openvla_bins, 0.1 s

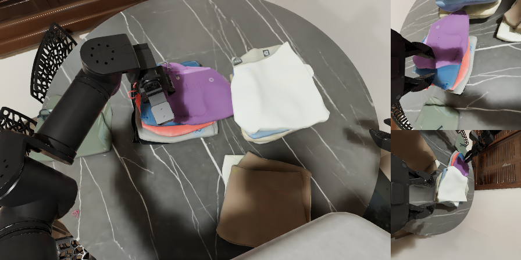R 446 -8 614, -41 -39 82, 86 -46 21, 46. L -114 -106 818, 1 16 99, -93 35 -5, 46. Camera 844, 0 -42 -91

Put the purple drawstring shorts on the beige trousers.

128 128 128 128 128 128 126 128 128 128 128 128 128 127
